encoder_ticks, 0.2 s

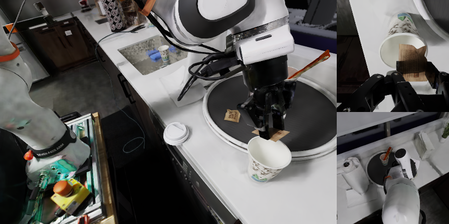R joints 2 15 -31 -117 -20 142 72, 541 -350 166, 2 -40 -92, 100 8 -1, 40. Camera 282 -495 476, 19 71 -68, 91 -39 -16
2073,2221,1690,721,1821,3659,2869,40

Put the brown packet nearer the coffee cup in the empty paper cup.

2093,2219,1661,707,1744,3686,2931,39
